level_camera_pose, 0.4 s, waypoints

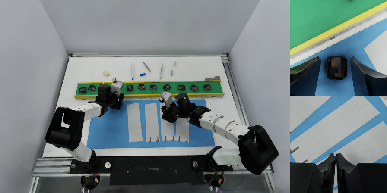R 93 870 398, -67 66 34, 55 13 82, 0. L -174 926 522, 31 69 65, 90 0 -44, 53. Camera 962, -1 86 52, 100 1 0
R523718350433566534555513582000 L457731381531569565590500456053

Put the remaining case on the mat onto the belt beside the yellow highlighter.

R523717350433566535555513582000 L456735378530572562590500457032
